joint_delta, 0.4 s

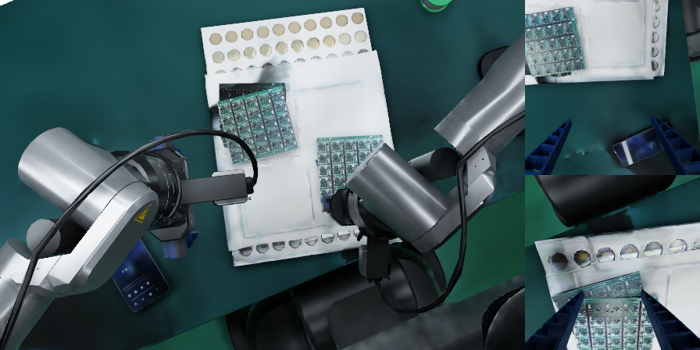R joints -78 -34 102 -122 124 -69 44, 186 -45 35, 0 1 -100, 33 95 1, 72. L joints -47 70 -49 -119 -98 -78 -41, 293 201 135, -5 -20 -98, -97 24 0, 101. Camera 221 106 877, 8 -3 -100, -38 -93 -1

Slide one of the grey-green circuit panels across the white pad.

R492467494521475518395501 L460520447502518536496500
